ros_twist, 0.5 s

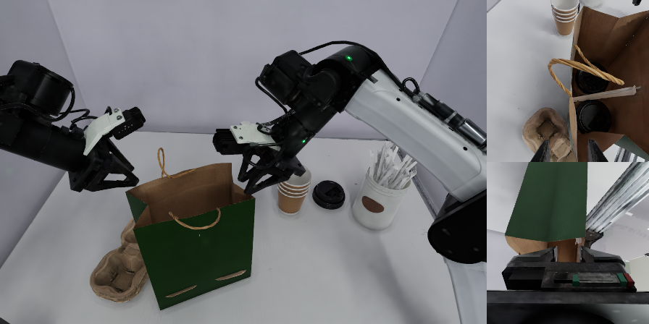R 235 1 294, -18 58 -79, -93 -36 -6, 26. L 243 212 297, 31 -62 -72, -88 -48 4, 31. Camera -149 14 676, 75 -1 -66, 2 -100 3

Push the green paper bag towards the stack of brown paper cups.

right_twist: {linear: {x: 0.001, y: -0.001, z: 0.000}, angular: {x: 0.00, y: 0.00, z: 0.00}}
right_gripper: {position: 0.027}
left_twist: {linear: {x: 0.000, y: 0.000, z: 0.000}, angular: {x: 0.00, y: 0.00, z: 0.00}}
left_gripper: {position: 0.032}
